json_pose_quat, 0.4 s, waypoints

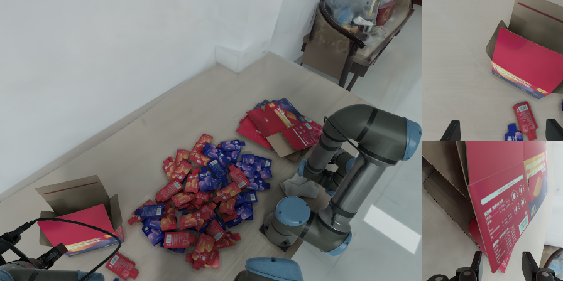R 93 -800 82, 65 -57 -50, 37 -33 86, 44. L 377 369 421, 48 0 -87, 0 -100 0, 88. Camera -26 174 1097, 42 -46 -78, -73 -68 0
{"right": {"position": [0.093, -0.800, 0.082], "rotation": [0.455, 0.790, 0.355, 0.205], "gripper": 0.044}, "left": {"position": [0.377, 0.369, 0.421], "rotation": [0.002, -0.968, 0.000, -0.250], "gripper": 0.088}}

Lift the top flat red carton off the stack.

{"right": {"position": [0.107, -0.811, 0.054], "rotation": [0.454, 0.791, 0.355, 0.206]}}
